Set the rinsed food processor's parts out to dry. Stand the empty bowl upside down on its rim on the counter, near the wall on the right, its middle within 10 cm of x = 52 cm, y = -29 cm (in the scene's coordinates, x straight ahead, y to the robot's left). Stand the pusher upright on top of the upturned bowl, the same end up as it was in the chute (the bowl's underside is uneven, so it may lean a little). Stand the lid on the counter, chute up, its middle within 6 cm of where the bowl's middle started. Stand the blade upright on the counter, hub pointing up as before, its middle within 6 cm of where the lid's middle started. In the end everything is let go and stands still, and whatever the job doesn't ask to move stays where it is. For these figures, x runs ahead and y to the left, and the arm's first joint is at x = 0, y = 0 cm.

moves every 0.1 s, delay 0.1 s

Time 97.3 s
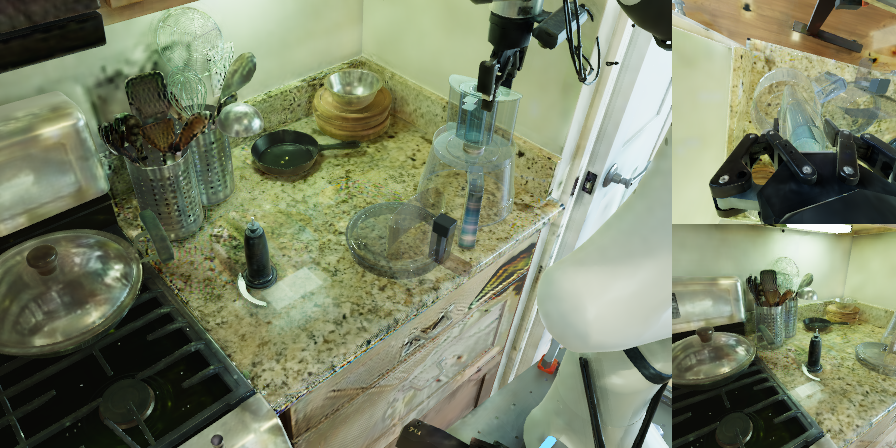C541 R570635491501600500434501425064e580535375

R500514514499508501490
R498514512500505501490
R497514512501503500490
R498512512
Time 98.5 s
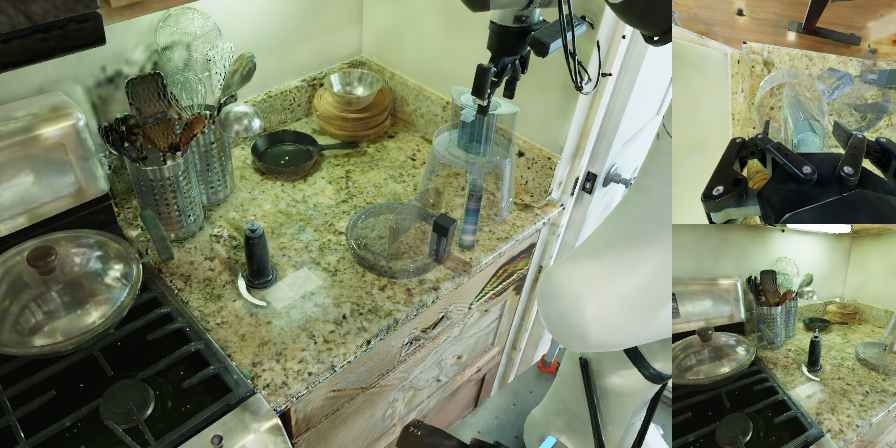C541 R570639492500600500430500428085e579536379

R498509507
R498509505
R499506503
R499502502
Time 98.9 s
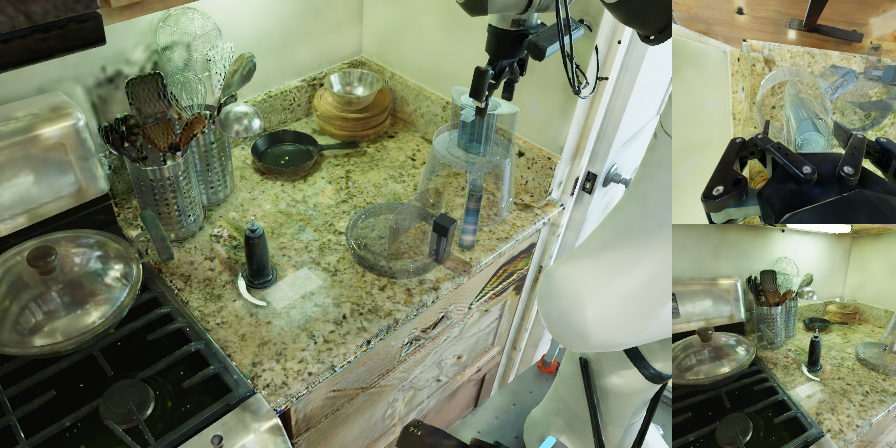C541 R570642494500600500429500429085e579536380

R499499501
R499497501
R500497500
R500498500
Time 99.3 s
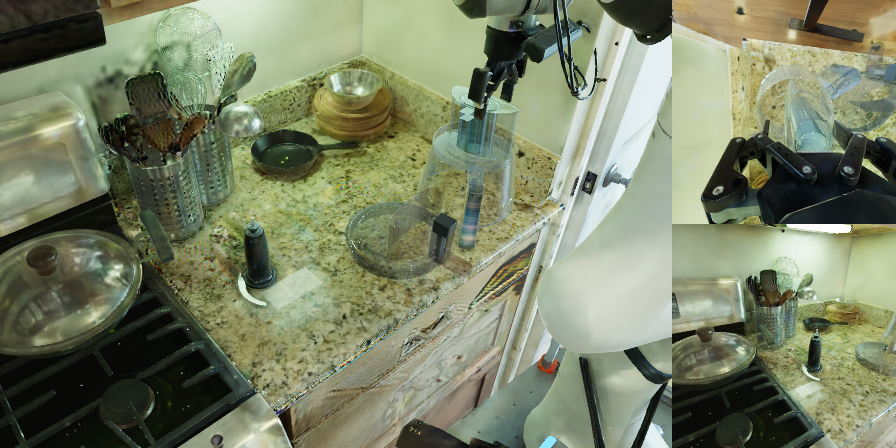C541 R570642494501600500429501429085e579536381

hold
hold
hold
hold
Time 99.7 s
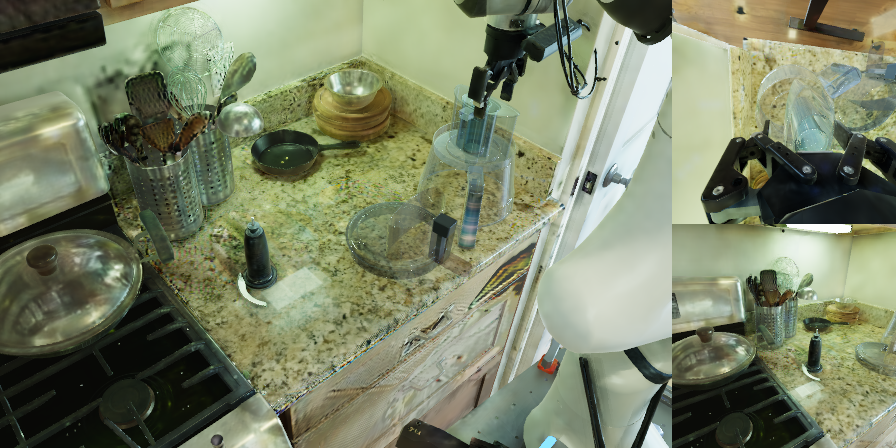C541 R570642495500600500429501429085e579536381

hold
hold
hold
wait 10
R500481499
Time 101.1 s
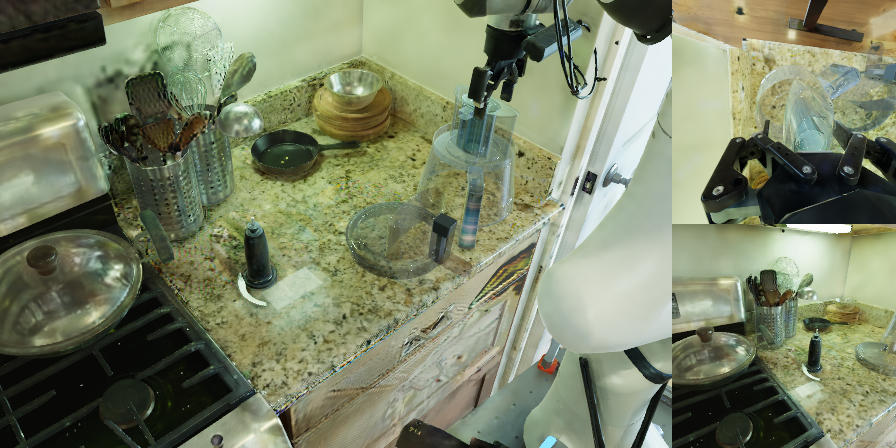C541 R570642494500600500429500429085e579536381

R500463499
R494450493500506500500
R489444486501512500500
R482459478501519500500
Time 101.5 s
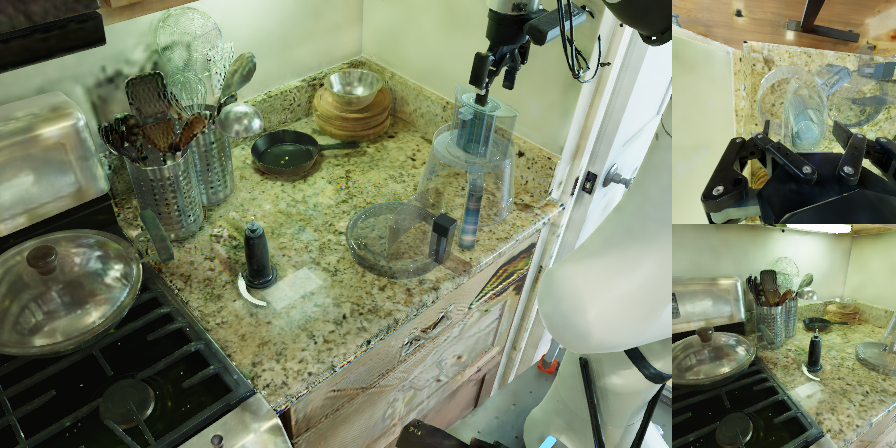C541 R569631493500600499426499433085e580535377

R478476472501523499500
R477492468501525498500
R477502466500526498500
R478506464500527497500
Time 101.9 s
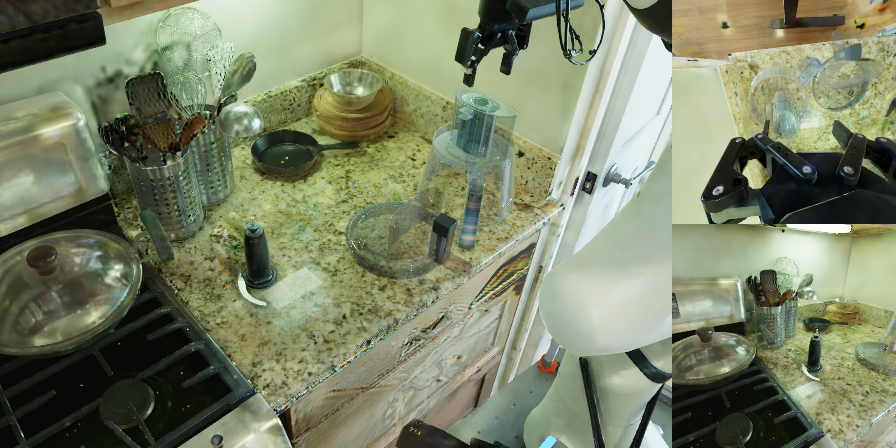C541 R561624486498600499412498453085e581534370

R479506464501527497500
R479506464501527497500
R480506464502527497500
R480508465502527497500
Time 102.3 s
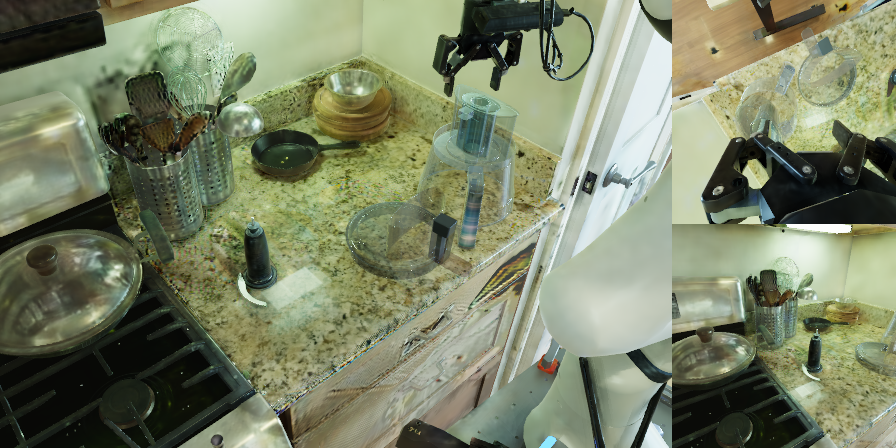C541 R553625477498600497402498479085e582533364

R480511465503528497500
R480516467503528498500
R480520468504528498500
R479526470504527498500
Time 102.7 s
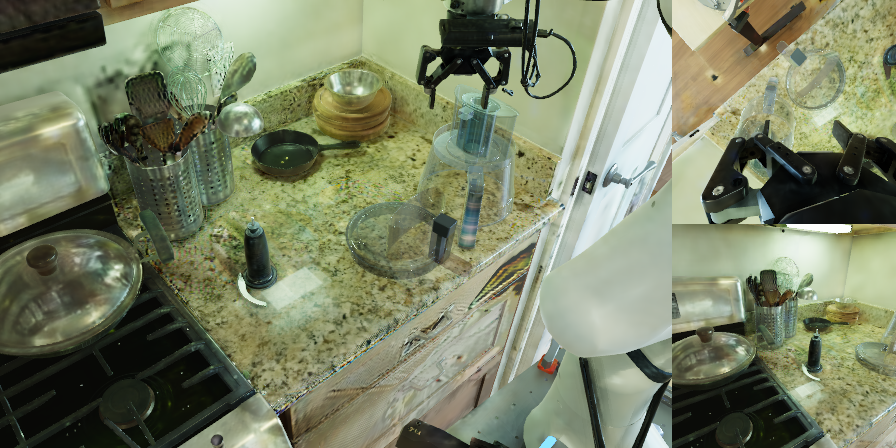C541 R546628468500600496400500507085e582533359

R478530471504527499500
R478534472504528500500
R477537472504528500500
R485528480504520500500
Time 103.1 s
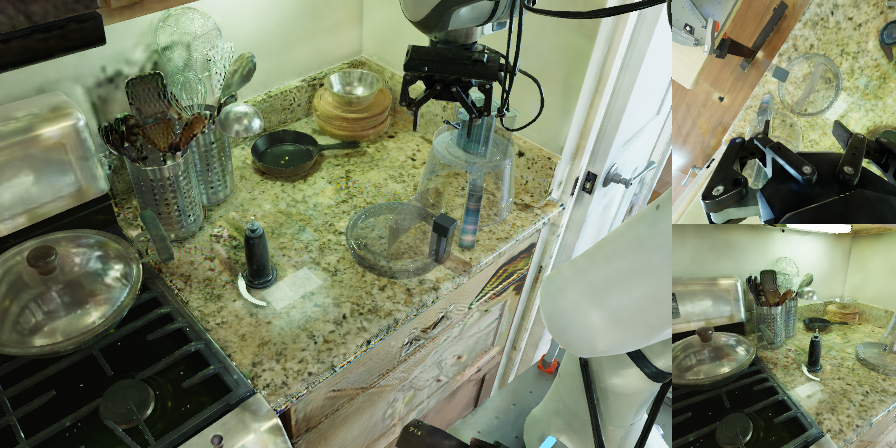C541 R539637459501600497406502534085e581533356

R486526481504518500500
R487523483504518501500
R487523484504518501500
R491517488503513501500
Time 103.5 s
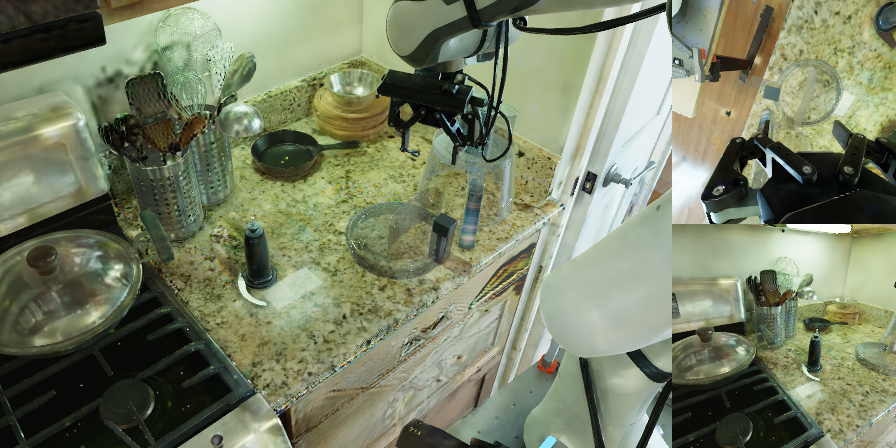C541 R534644454501600497414502550085e580533355

R492515489503511501500
R493513491503510501500
R493513492504509500500
R493513492504508500500
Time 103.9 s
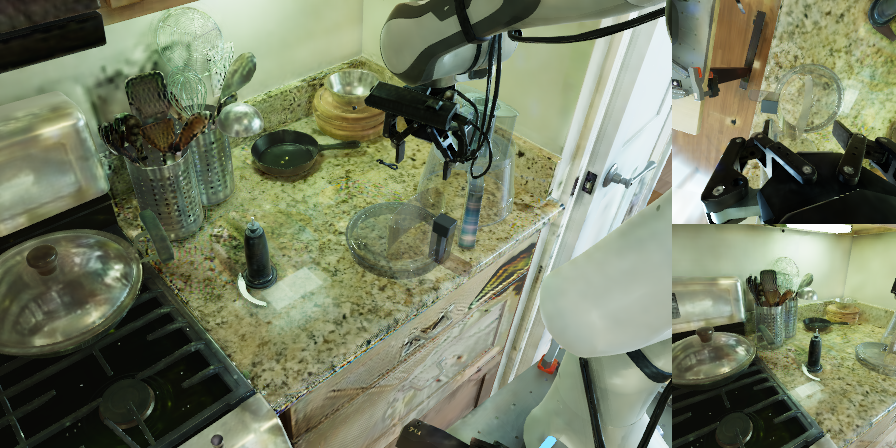C541 R532647451501600497419502558085e580533354

R494512493503507500500
R495512494503507501500
R495511495503507501500
R495511495503507501500
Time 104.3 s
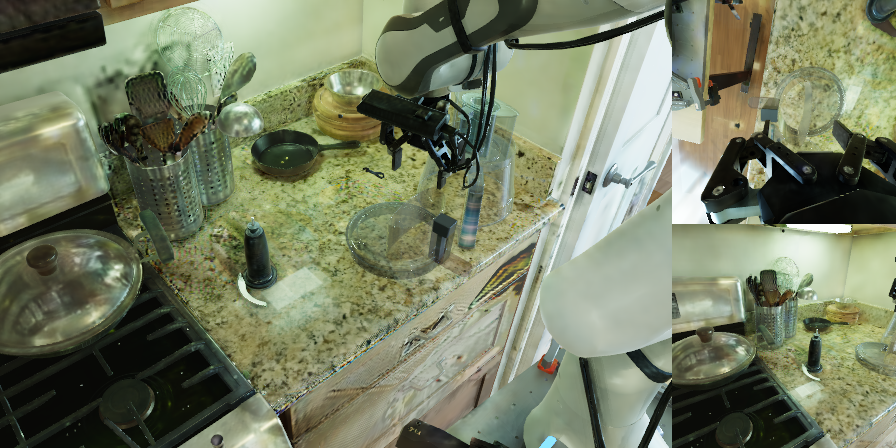C541 R530649449501600497423502564085e579533354

R496510496503505501500
R497508498503503501500
R498506499503502501500
R498505500503501500500
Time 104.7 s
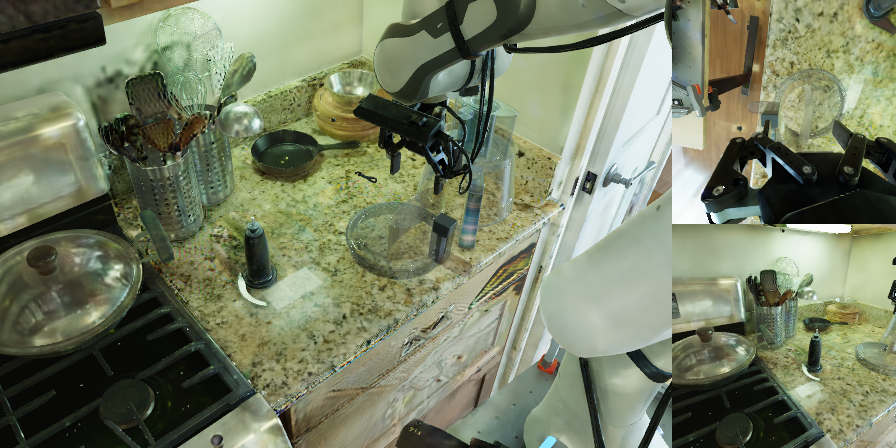C541 R530651448500600497425502566085e579533354

R498505500503501500500
R498505500503501500500
R500504500
R502503500
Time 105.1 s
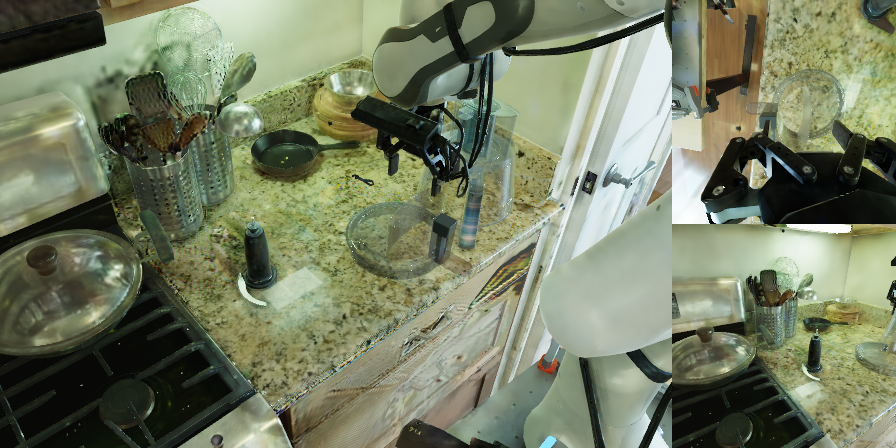C541 R528652448500600499425501567085e579533354

R503501501
R503499501
R502498501
R501498500
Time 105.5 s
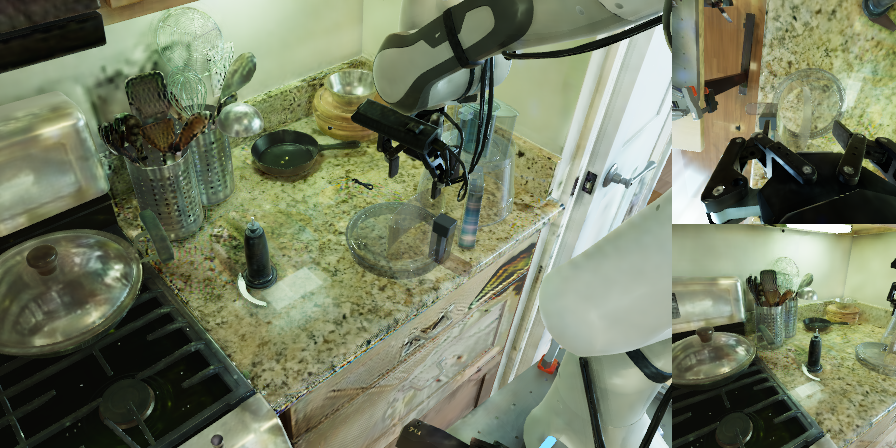C541 R529652448500600500426500567085e579533354

hold
hold
hold
hold
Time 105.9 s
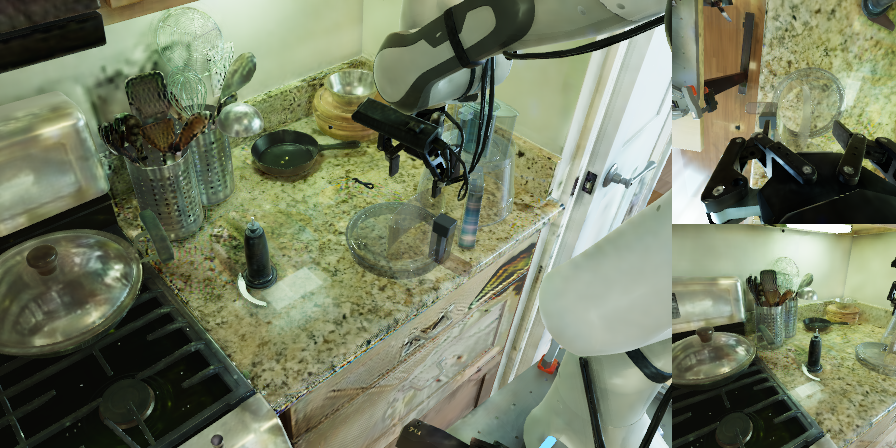C541 R529652448500600500426500567085e579533354

hold
R500512500
R500524500
R500537500
R499544501
R499538503
R498534504499499500500
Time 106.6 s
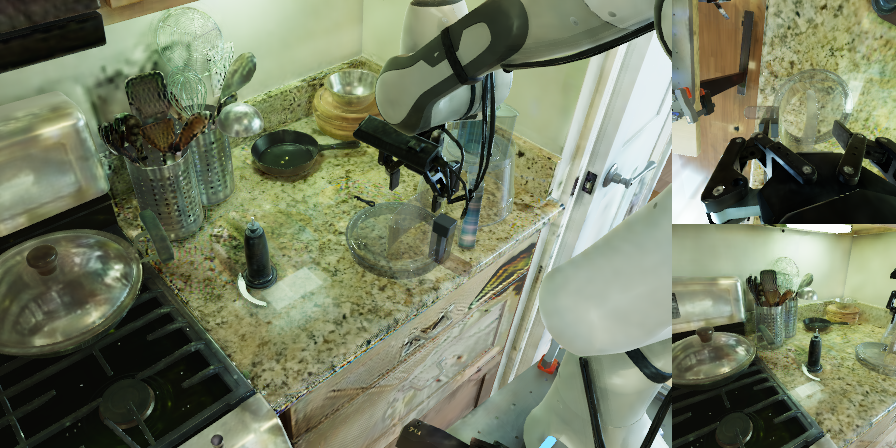C541 R529661447500600500426500567085e577533357

R498529505
R498526505
R499520505
R499517504
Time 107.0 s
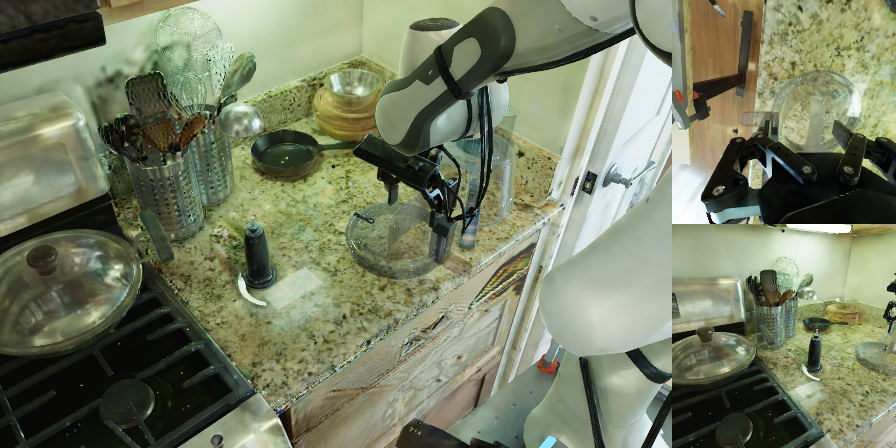C541 R529668447499600500425500567085e575533362

R499516504
R499515504
R499513504
R499511504
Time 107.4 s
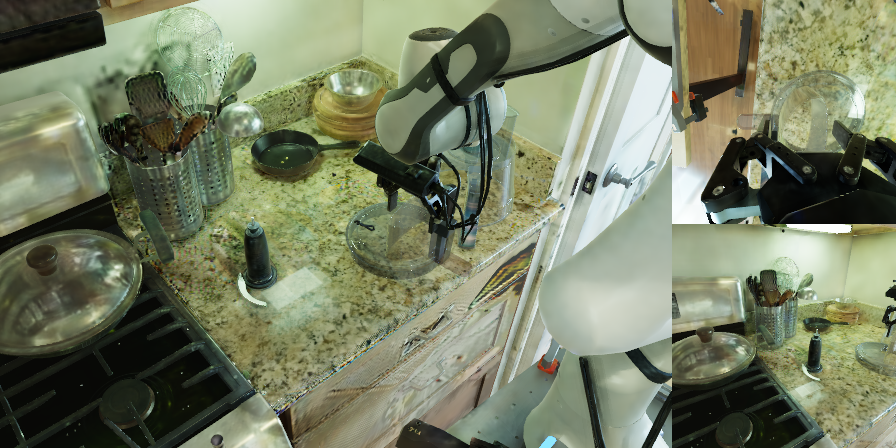C541 R529671447499600500425500566085e574534365

R499510504
R499508504500499499460
R499507503500499499460
R499506503500500499460
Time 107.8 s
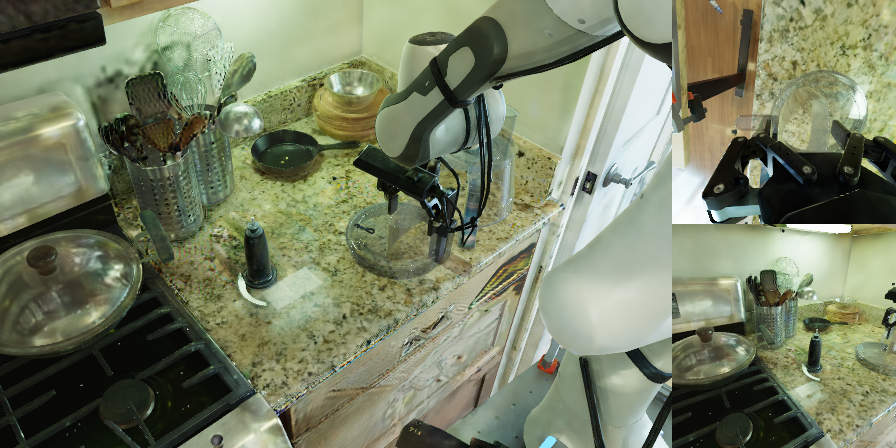C541 R529672447499600500425500566072e574534366

R499505503500500499460
R499505503500500499460
R499505503500500499460
R499505503500500499460
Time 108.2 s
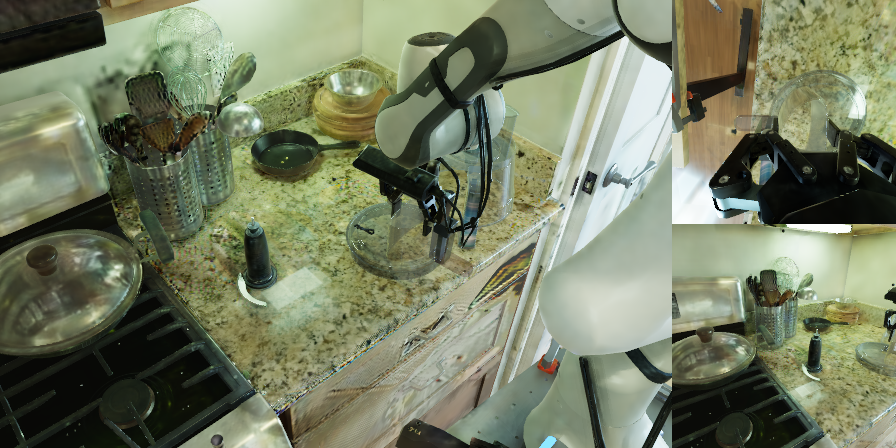C541 R529672447500600500425500566065e574534366

R499505502
R499505502
R499505502
R499505502
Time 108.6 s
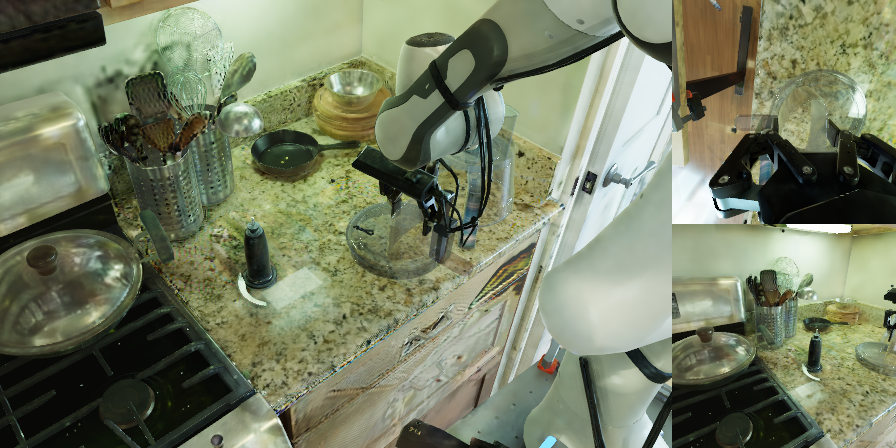C541 R529672448500600501425500566065e574534367

R499504502
R499504501
R499502501
R499501501
R499499501
R499497501
R499497501
R499497501
R499497501
R499497501
R499497501
R499497501
R499497501
R500497500
R500497500
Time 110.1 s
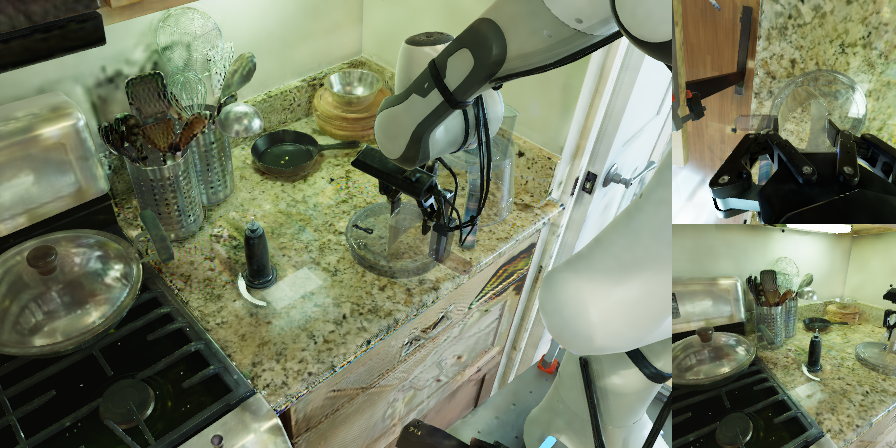C541 R529672448500600500425500566065e574534367

R500498499
R500498499
hold
hold
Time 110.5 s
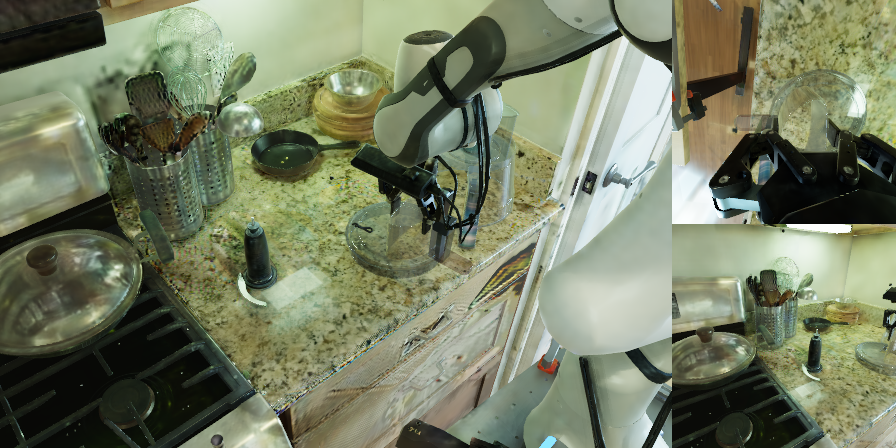C541 R529672448500600500425501566065e574534367

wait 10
R502499503
R503499506
R503499507
R503500509
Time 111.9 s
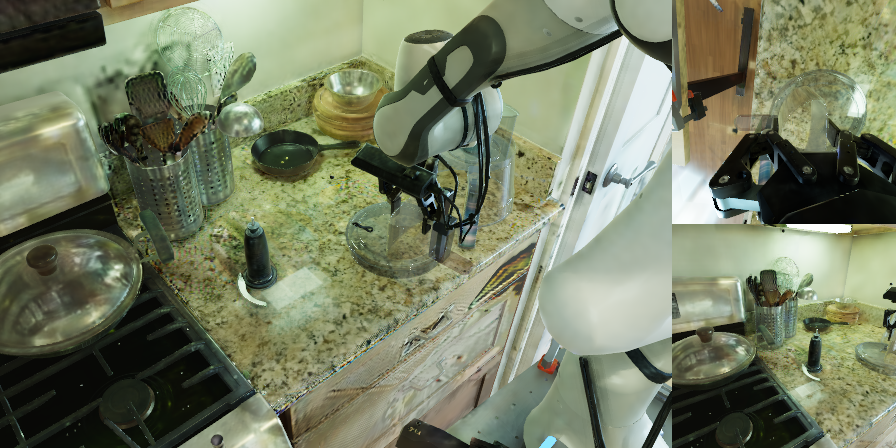C541 R529672448501600500425501566065e574534367

R504501511
R503503510
R502506508
R501507507
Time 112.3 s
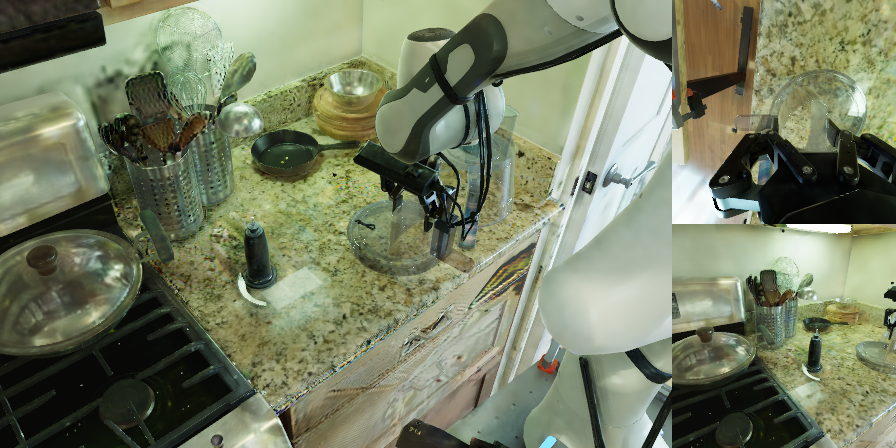C541 R530671449500600500425500566065e574534367

R500508506
R500507506500500500523
R500507507500500500523
R500506507500500500523
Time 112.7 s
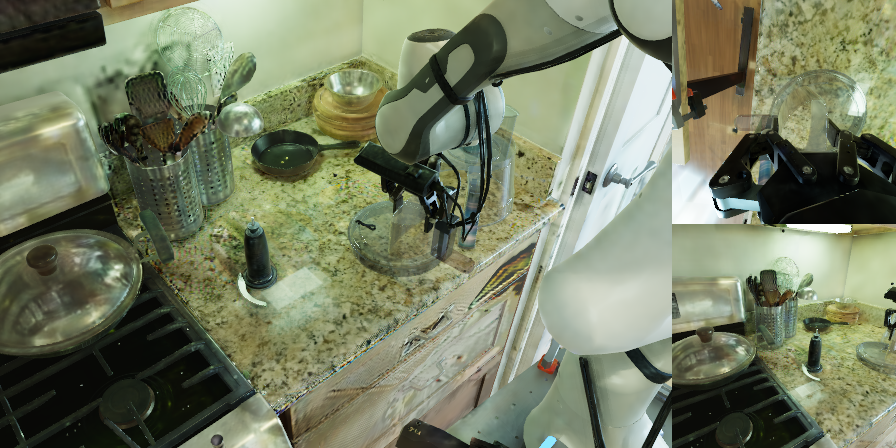C541 R530672449500600500425500566071e574534368

R500507506500500500517
R501508504500500500508
R501509503
R500507503
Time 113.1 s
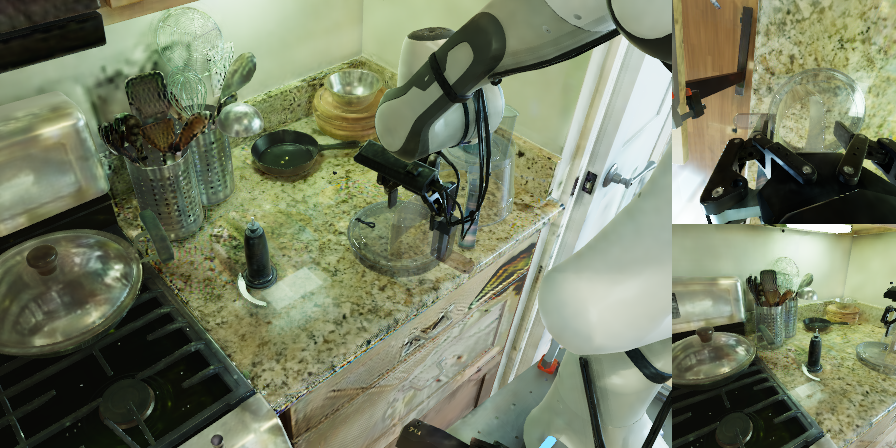C541 R530672450500600499425501566088e574534369

R500504503
R500501502
hold
hold
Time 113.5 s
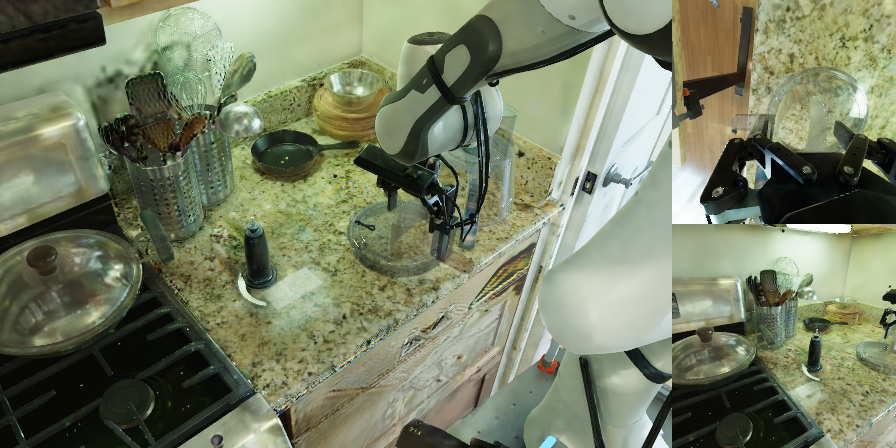C541 R530674451500600499425500566088e573534370

hold
hold
hold
hold
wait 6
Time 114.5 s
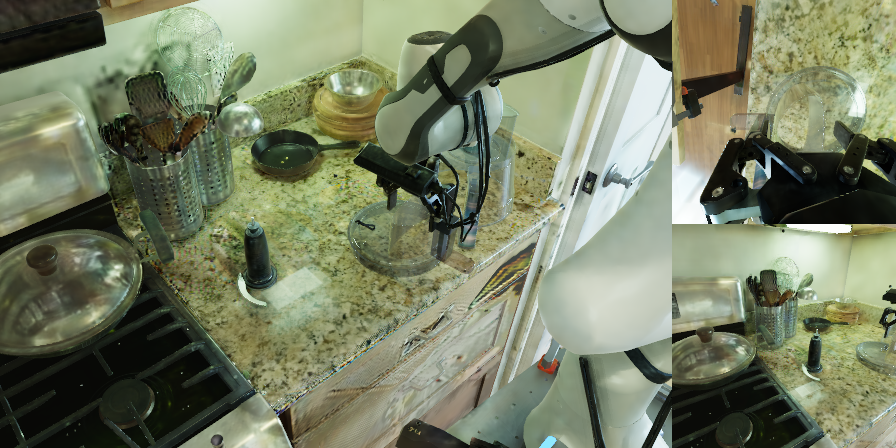C541 R530673451500600500425500566088e573534370

R501500498
R501501498
R501501498
R501501498
R501501498
hold
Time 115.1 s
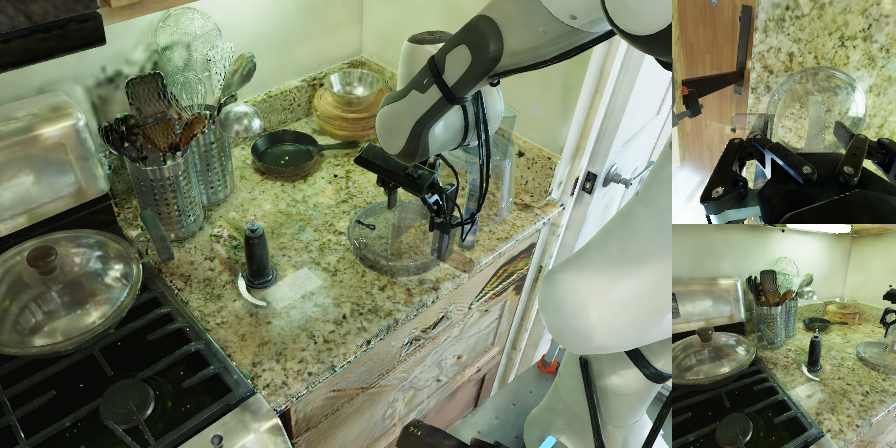C541 R530673451500600500425500566088e573534370

hold
hold
R499486500
R499472500
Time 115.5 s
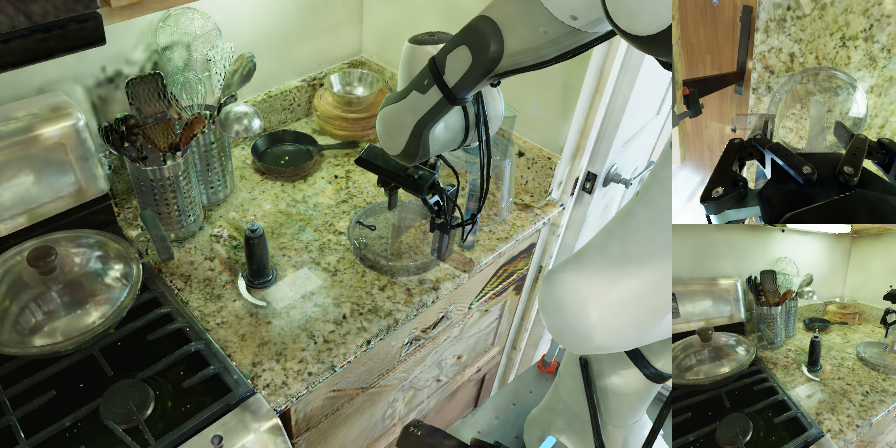C541 R530673451500600500425500566088e574534368

R499454498
R499440496
R495430491
R491426485
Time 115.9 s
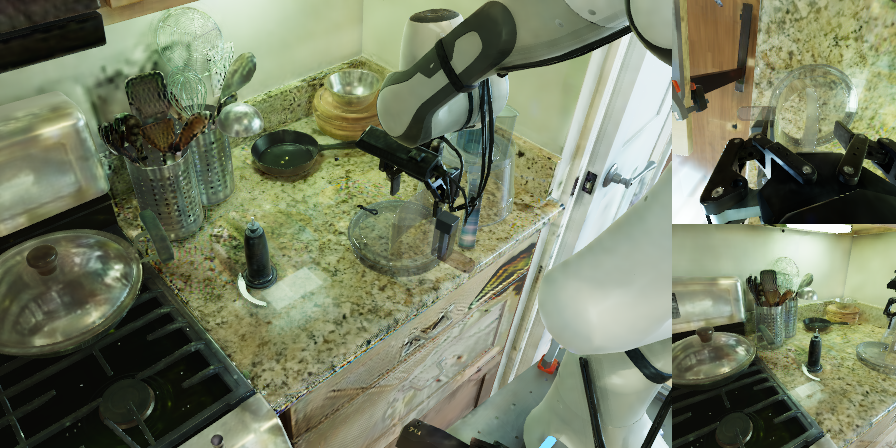C541 R531660451501600502425500566088e577533359

R487428478497499502500
R484432473497499502500
R484440472497499502500
R484448474497499502500
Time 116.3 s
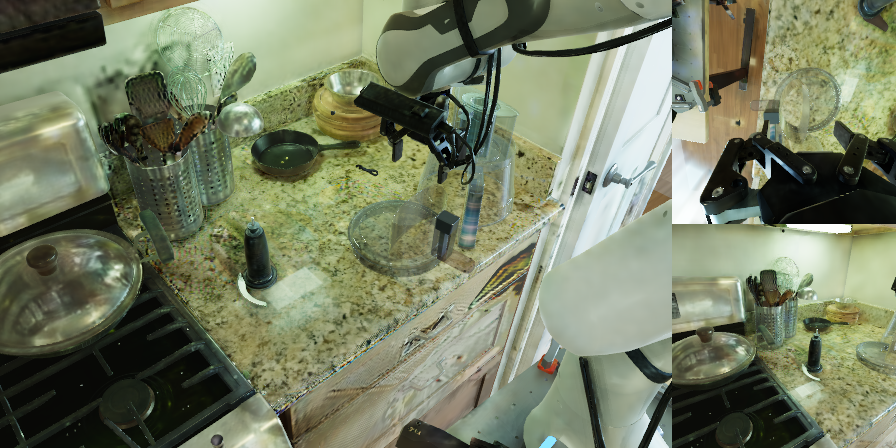C541 R530640446501600502425499566088e582534346

R486466481497500501500
R487481487497500501500
R488493491496500501500
R489498493495500501500
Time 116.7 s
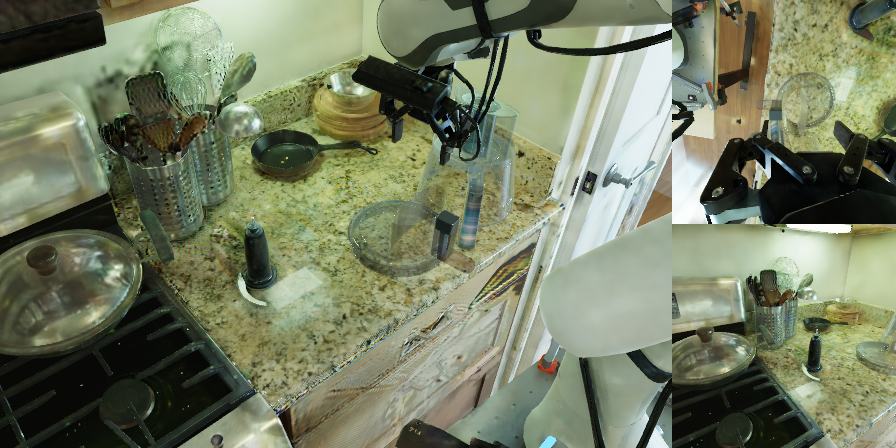C541 R529631443501600504425499566088e584535339

R489499494495500501500
R488499495496500502500
R489499497497500501500
R492500499
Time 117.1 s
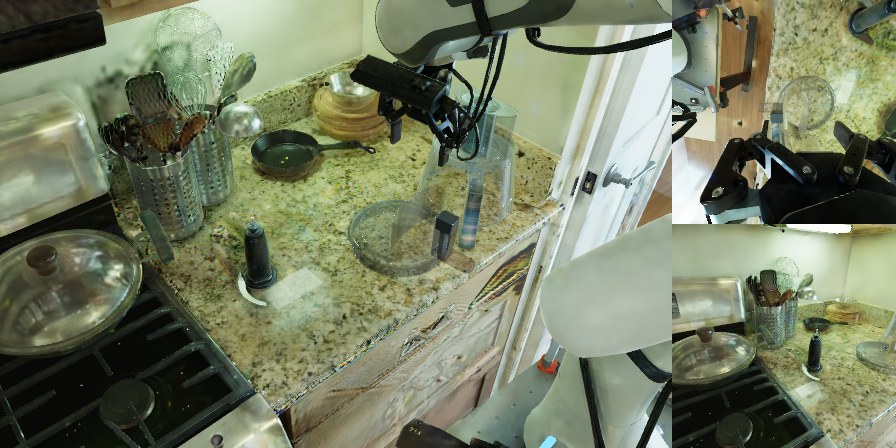C541 R527631442500600501425499566088e584535339

R495500500
R498501501
hold
hold
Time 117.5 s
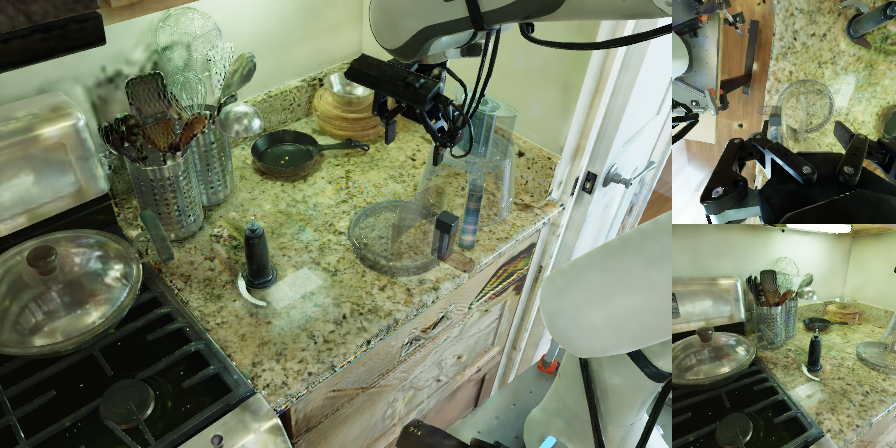C541 R526631442500600500425500566088e583535340

hold
hold
hold
hold
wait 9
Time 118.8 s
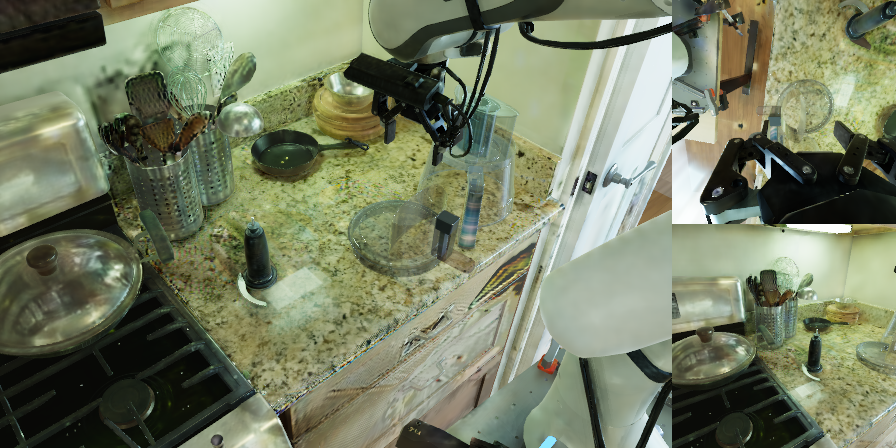C541 R526631442500600500425500566088e583535340

hold
hold
hold
hold
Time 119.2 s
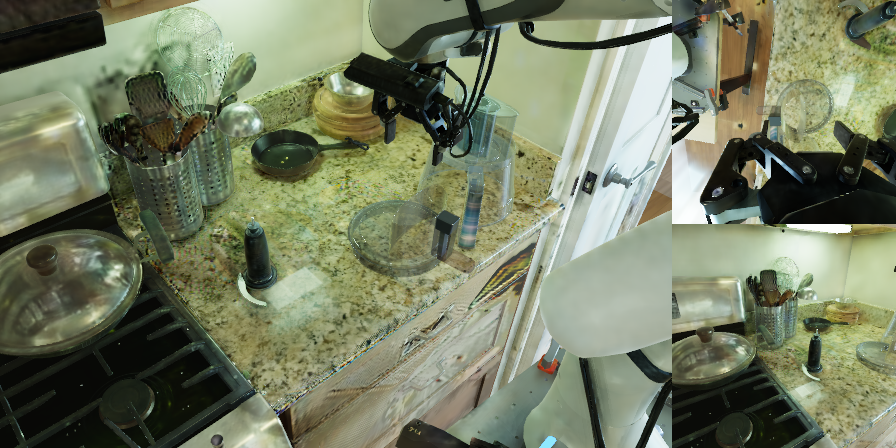C541 R526631442500600500425500566088e583535340

hold
hold
hold
hold
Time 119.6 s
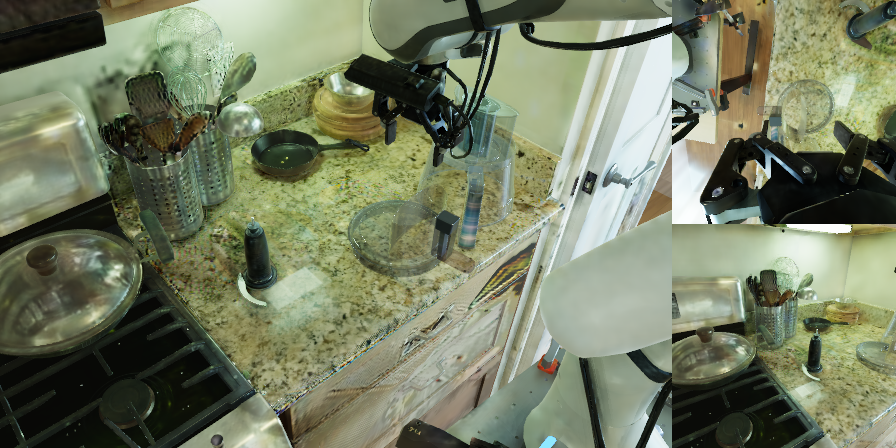C541 R526631441500600500425500566088e583535340

hold
hold
hold
hold
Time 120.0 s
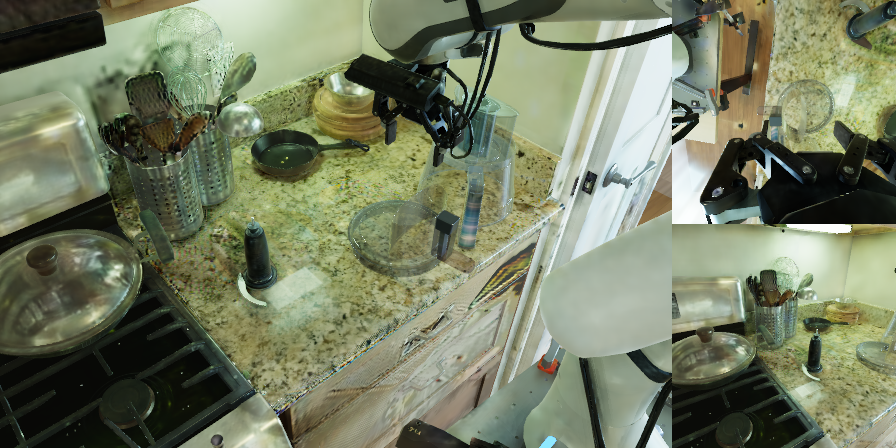C541 R526631441500600500425500566088e583535340

done
